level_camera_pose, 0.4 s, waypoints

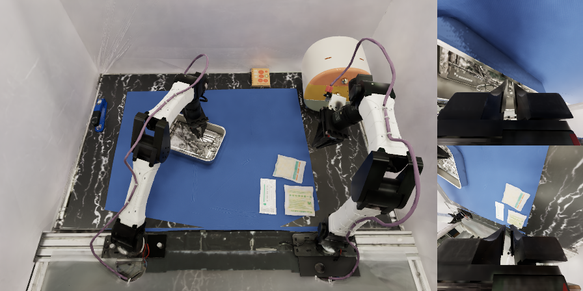R 300 774 458, -42 89 15, 90 43 2, 13. L -96 922 592, 0 100 0, 93 0 37, 11. Camera 944, -2 86 50, 100 2 0
R575693364458589515590543502013 L476730398500600500593500537011

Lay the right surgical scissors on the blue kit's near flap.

R575693364458589515590543502012 L476720398501600503593498537000
